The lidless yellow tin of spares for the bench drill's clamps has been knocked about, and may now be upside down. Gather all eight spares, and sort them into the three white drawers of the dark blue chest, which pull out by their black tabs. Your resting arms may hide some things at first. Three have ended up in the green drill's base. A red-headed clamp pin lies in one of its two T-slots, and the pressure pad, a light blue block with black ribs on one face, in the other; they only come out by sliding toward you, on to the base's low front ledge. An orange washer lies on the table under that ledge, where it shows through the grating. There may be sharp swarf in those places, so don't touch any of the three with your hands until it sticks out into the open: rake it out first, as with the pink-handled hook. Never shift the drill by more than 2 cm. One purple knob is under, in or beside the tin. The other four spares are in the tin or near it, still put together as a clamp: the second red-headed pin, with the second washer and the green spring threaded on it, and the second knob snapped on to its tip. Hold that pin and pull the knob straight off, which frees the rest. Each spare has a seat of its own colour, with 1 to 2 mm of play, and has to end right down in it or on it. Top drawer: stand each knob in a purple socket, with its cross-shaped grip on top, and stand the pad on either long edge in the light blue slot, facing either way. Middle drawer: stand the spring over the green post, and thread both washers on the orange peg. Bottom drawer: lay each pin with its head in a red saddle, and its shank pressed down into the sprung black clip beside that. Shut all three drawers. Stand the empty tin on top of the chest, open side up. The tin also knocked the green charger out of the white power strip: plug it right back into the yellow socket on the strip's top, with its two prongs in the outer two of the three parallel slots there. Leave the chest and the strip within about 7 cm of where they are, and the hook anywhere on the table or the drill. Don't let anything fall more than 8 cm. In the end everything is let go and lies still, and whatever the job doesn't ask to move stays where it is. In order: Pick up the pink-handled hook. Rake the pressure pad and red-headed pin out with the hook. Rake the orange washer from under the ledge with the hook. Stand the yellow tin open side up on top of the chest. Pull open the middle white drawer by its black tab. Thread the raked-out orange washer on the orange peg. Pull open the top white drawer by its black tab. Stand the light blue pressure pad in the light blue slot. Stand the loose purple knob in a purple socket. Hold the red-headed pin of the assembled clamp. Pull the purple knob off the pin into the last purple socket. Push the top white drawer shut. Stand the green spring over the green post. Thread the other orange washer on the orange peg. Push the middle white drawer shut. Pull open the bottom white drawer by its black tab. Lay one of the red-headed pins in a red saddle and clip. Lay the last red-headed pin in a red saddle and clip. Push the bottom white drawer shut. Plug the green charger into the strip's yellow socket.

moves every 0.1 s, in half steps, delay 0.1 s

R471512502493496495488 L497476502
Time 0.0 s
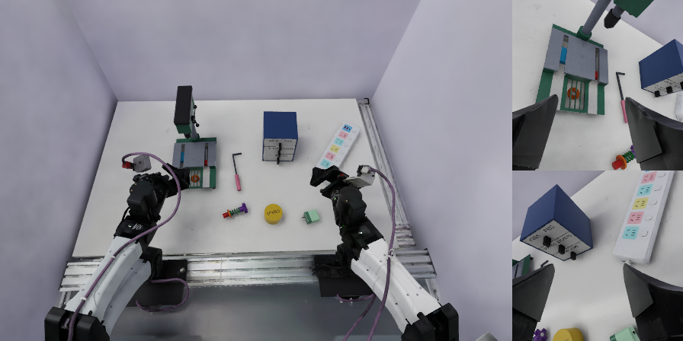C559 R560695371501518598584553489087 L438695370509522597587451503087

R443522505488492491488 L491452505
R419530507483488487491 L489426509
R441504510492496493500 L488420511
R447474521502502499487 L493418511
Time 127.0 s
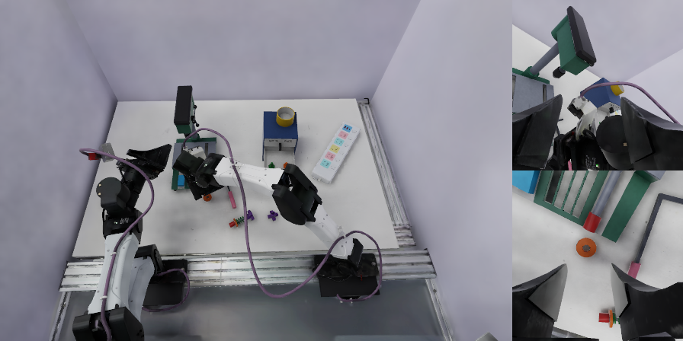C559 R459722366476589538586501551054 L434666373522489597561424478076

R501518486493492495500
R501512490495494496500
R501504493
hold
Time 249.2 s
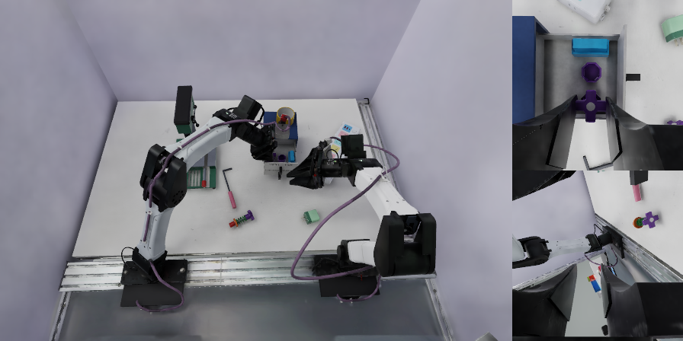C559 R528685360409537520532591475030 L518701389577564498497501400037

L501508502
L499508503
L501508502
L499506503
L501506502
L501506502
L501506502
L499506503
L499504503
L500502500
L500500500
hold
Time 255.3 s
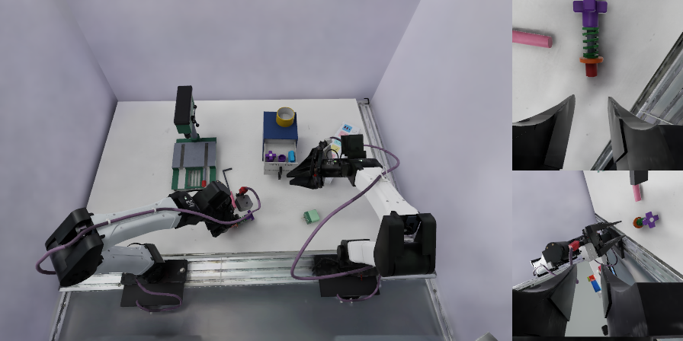C559 R528685360409537520532591475030 L477722334545587521543500410043

hold
hold
hold
hold
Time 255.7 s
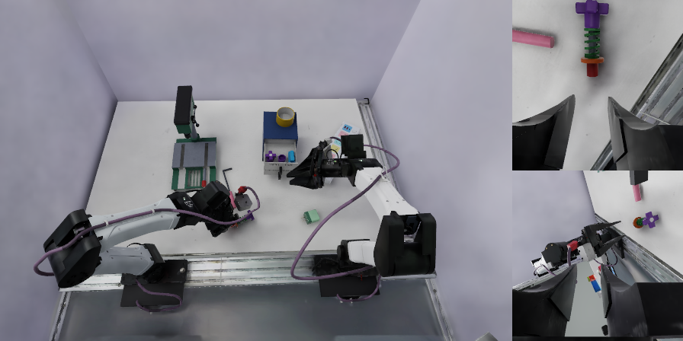C559 R528685360409537520532591475030 L477722334545586522544500410043

L510504506
L519506510
L526518513
L529524514
L528522516
L526518517
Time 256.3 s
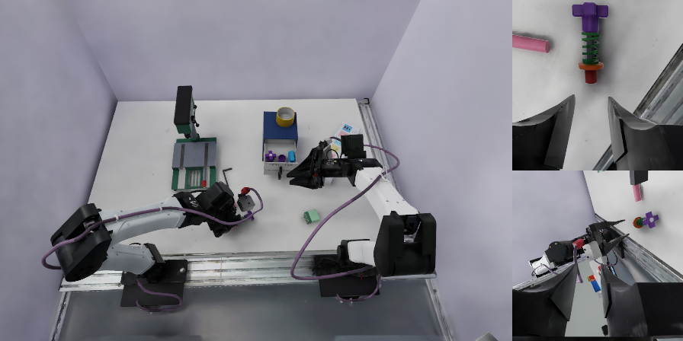C559 R528685360409537520532591475030 L479726335544587521544500410043

L522516515
L519516510
L516518507
L513520506
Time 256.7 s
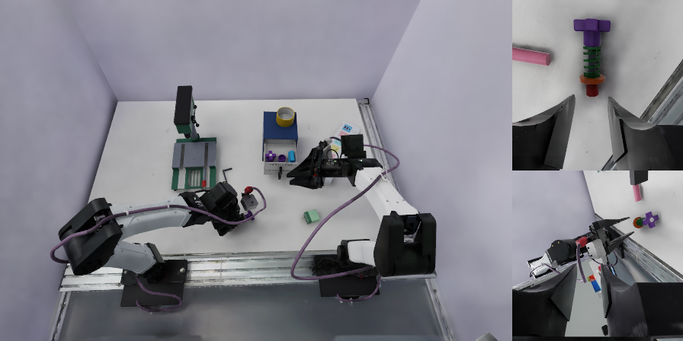C559 R528685360409537520532591475030 L482728337545586522544500410043

L512522505
L506516503
L505512501
L503506501
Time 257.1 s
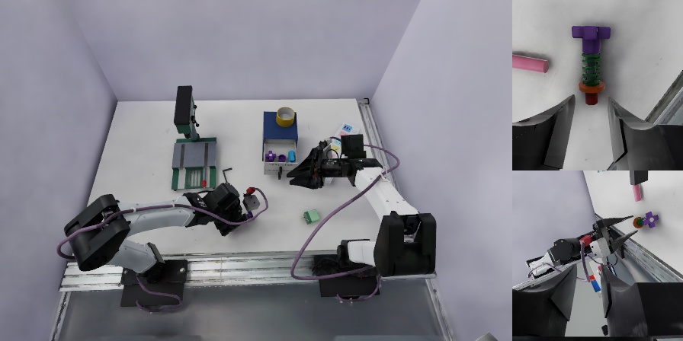C559 R528685360409537520532591475030 L483730337545586522544500410043

L503506501
L500508500
L499508498
L499506498
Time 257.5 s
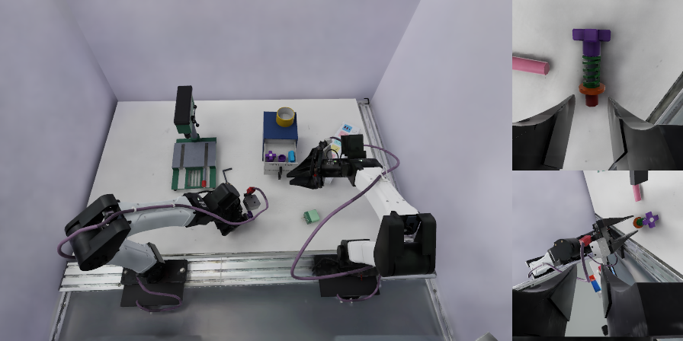C559 R528685360409537520532591475030 L483730337545586522544500410043

hold
hold
hold
L500500500500498500460
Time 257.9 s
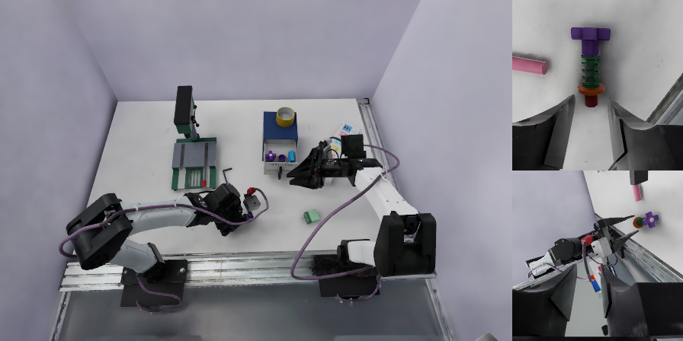C559 R528685360409537520532591475030 L483730337545587522544500410043

L500500500500498500460
L500500500500498500469
L500500500500500500485
L500500500500500500485
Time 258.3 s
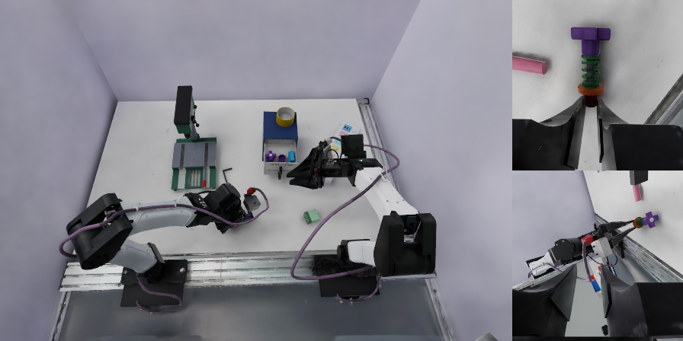C559 R528685360409537520532591475030 L483730337545587522544500410016

L500500500500500500485
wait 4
R476492511512500489507 L499474503
R452486521524498477507 L498450504
R435478535537500468512 L497428523505502488490
R430466551545504463507 L499408542511506475490
R436462569552510461512 L501406566517510461490
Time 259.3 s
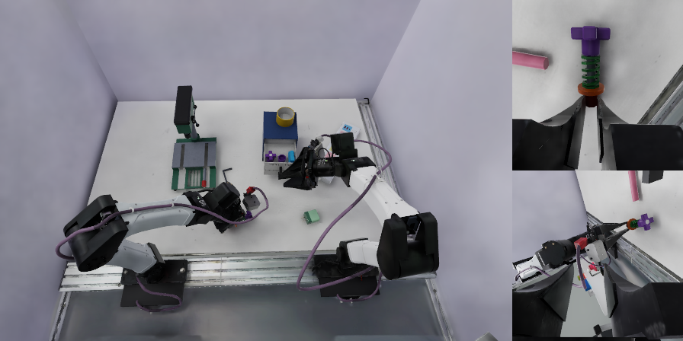C559 R519685359412545518543589485043 L482726338546586523545500411016

R439464574553514460507 L502412577519516452490
R437470575551516460512 L510418577520524447490
R438476577551516460507 L516420576523528443490
R441478578552516459509 L520418571526532441490
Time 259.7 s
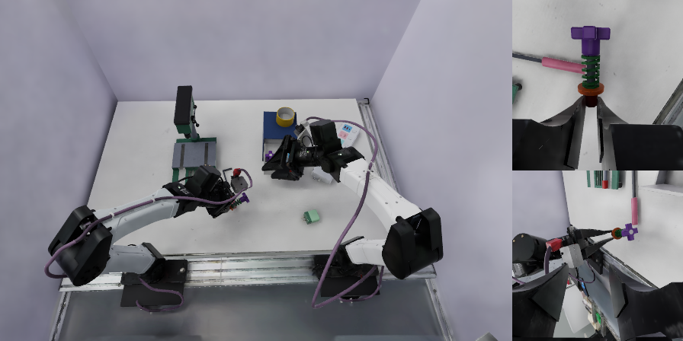C559 R508680365420554528557582504056 L479717351561574528545496411016

R443476578554516458500 L521418569530534439490
R444474576553514456500 L521416569530534439490
R446474575553514456500 L520418567530534439490
R467482563540514466500 L521436545524530454490
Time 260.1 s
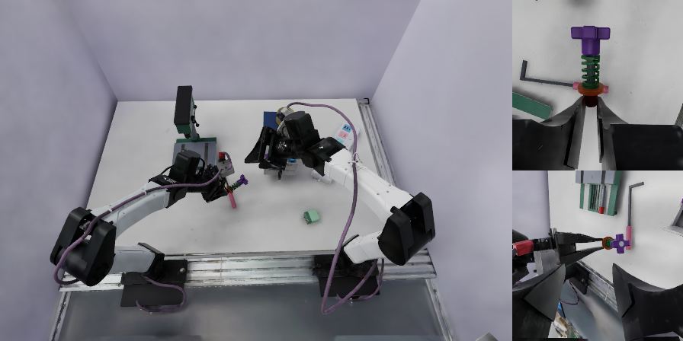C559 R497677371430559540570569520060 L478710362579554529539494408016

R491490549530514476500 L521430541527528455490
R509494536519512485500 L522426538528528456490
R511490531516510491500 L513426543526524457490
R504488528513508495500 L508438534522520467490
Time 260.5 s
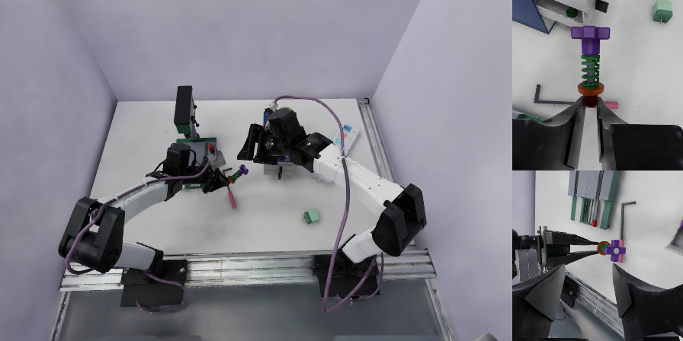C559 R495677374436562546576561523060 L479706369588539527532494405016

R503486526513506495500 L510438529523518471490
R498484522512506498500 L512436525521518472490
R498486517509504500500 L509438527519516473490
R499492510 L504444528517514477490
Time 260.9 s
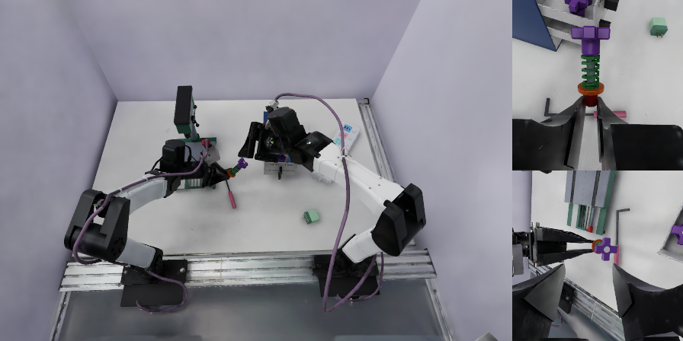C559 R496676377439561551578558524060 L480703372593529525527495404016

R497496506 L503442526517512477490
R495496503 L503442526518512478490
R494496501 L503442526518512478490
R497496502 L502444524517512481490
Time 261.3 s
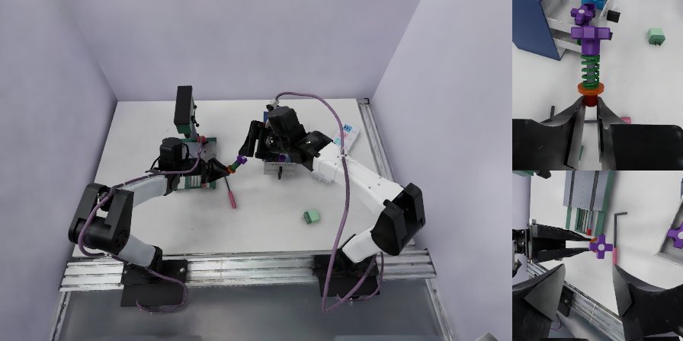C559 R496676377440561552578558524060 L480701374595522524525496403016

L502448520514510485490
L501452513514510488490
L501456511513508490490
L500462509512508493490
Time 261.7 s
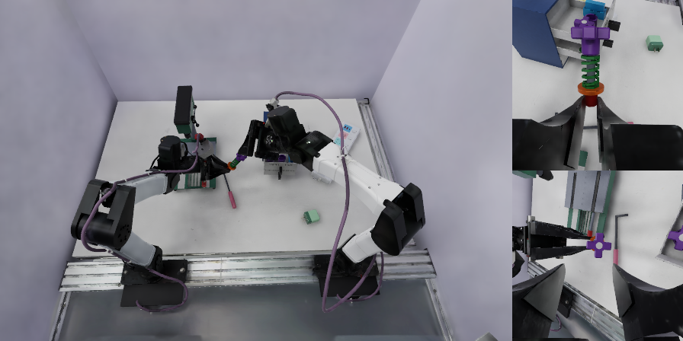C559 R495676378439560552578558524060 L480699376596517523524497403016

L499466510510506494490
L498466508510506494490
L498470508509506495490
L499480503507504496490
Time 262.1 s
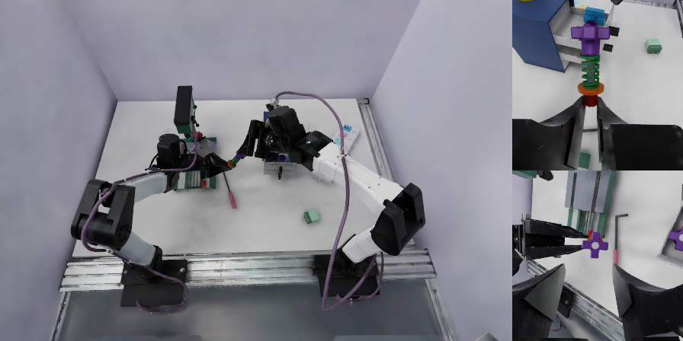C559 R495676378439560552578558524060 L480696377597515522522499402016

L500490500
hold
hold
hold
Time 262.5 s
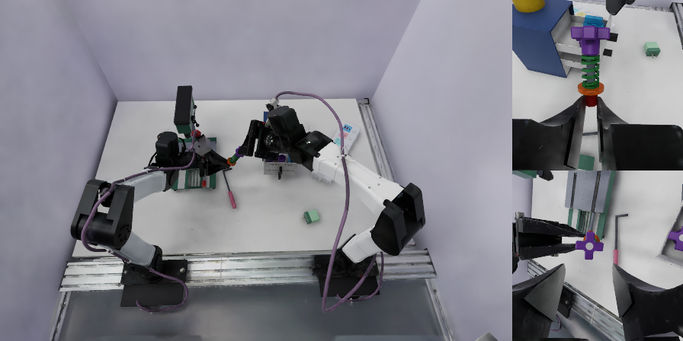C559 R495676378439560552578558524060 L480695377597513520520501402016

hold
R497502502494506497500
R494502506488514495500
R488512511490514494500
R488526511491510496500
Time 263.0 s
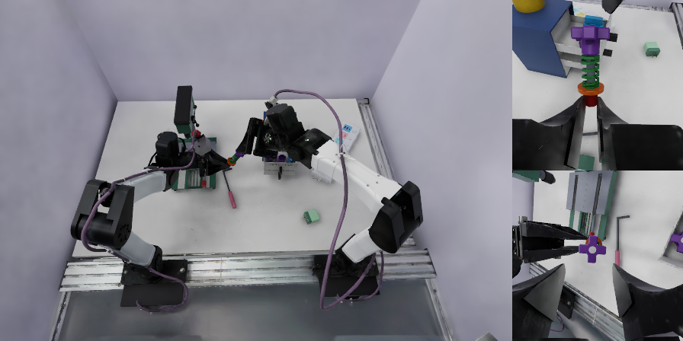C559 R494674380440560553578559522060 L480695377597513520520501402016

R492536509493508495500
R493534511495506496500
R491526512498506497500
R491518512
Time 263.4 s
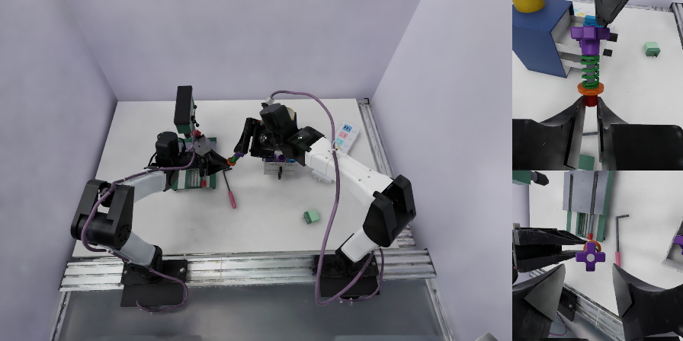C559 R492679381442563551579558519060 L480695377597513520520501402016

R491516512
R491514512
R489512513
R492508509
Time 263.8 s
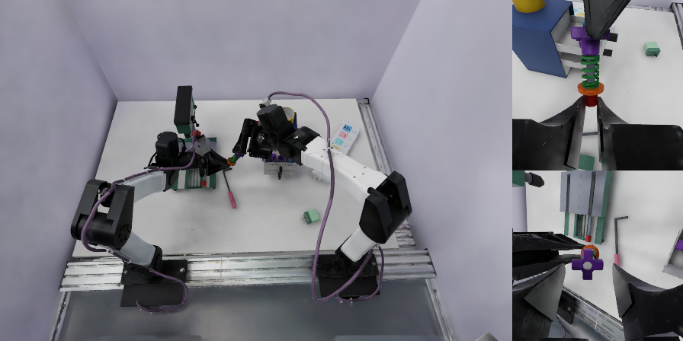C559 R491681382442564551580557518060 L480695377597513520520501402016

R494504506
R498498504
R498496504
R499498503
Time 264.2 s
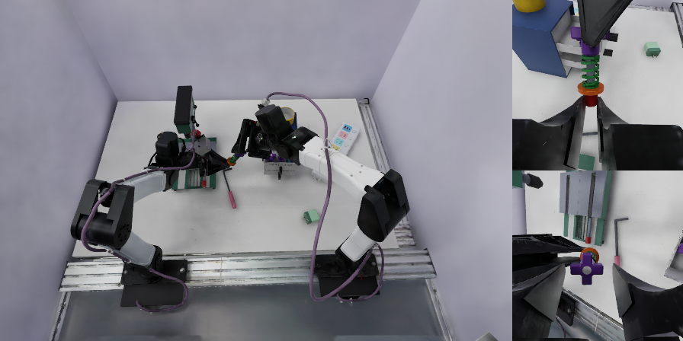C559 R490682383443564551580557518060 L480695377597513520521501402016

hold
hold
hold
hold
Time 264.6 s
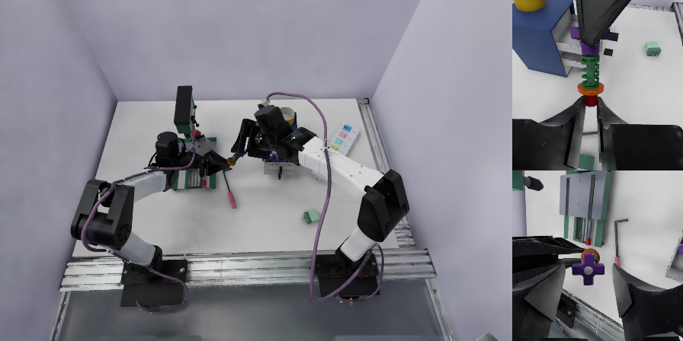C559 R490682383444564553580557517060 L480695377597513521521501402016

hold
R500500500500500500460
R500500500500500500460
R500500500500500500460
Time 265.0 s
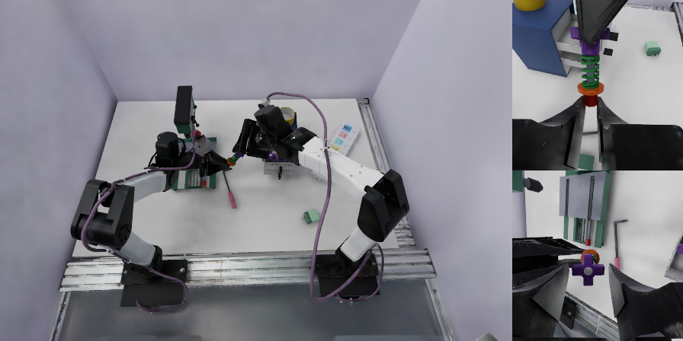C559 R490682383444564553580557517037 L480695377597513521521500402016

R500500500500498500464
R500500500500500500464
R500500500500500500464
hold
